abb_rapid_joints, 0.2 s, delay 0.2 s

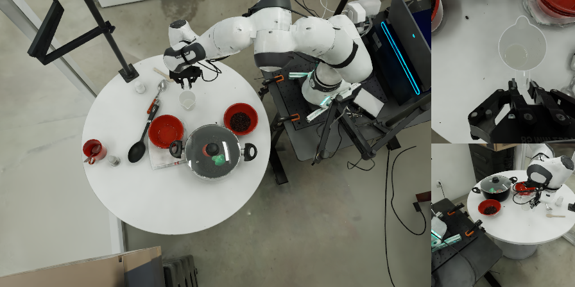R joints -1 49 -29 -103 57 129 38, 555 -232 73, 8 33 -94, 97 -25 0, 26. Camera 626 450 1430, -8 -26 -96, -95 31 0
MoveAbsJ [-1.1,49.5,-29.2,-103.4,57.2,129.0,37.8], vmax, fine, tool0;
g_MoveTo 25.5;

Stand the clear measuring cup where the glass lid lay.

MoveAbsJ [-1.0,49.4,-29.2,-103.7,57.1,129.0,37.8], vmax, fine, tool0;
g_MoveTo 49.5;
